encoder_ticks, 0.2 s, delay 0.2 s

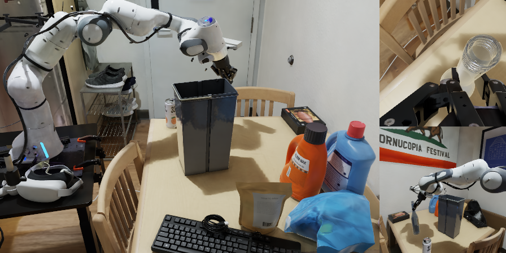R joints 2 43 -1 -73 24 138 131, 843 65 258, 41 27 -87, 57 -82 2, 25. Camera 356 -1301 850, 19 84 -50, 98 -22 -1
2074,2532,2035,1217,2317,3617,3537,25

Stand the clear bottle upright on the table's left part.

2071,2558,2044,1221,2333,3646,3524,0
